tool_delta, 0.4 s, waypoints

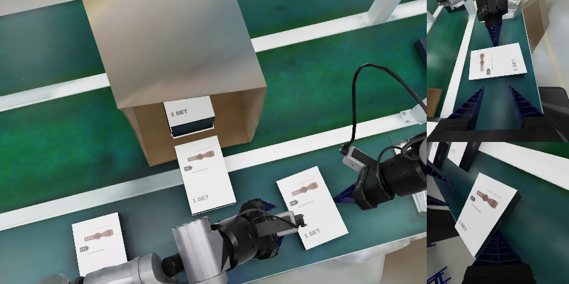R 299 960 156, -62 78 -12, 45 47 76, 0. L 150 916 99, 65 70 30, 29 14 -95, 59. Camera 984, 0 95 30, 100 0 0

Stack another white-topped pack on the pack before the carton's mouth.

R505492507502501500500 L497499501500500500501
